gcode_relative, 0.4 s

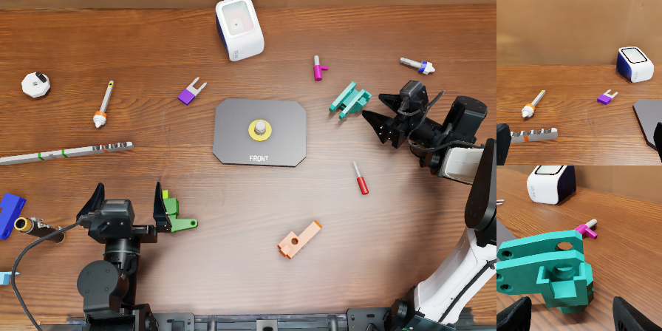R 454 -248 57, 66 68 -30, 70 -71 -8, 55. L 244 248 178, 100 -1 -10, -1 -100 -1, 98. Camera 49 44 896, 31 -1 -95, -2 -100 0

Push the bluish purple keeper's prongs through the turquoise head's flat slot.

T1 G91 G1 X17.8 Y8.8 Z72.7 A0.2 B8.8 C-5.6 S62.8
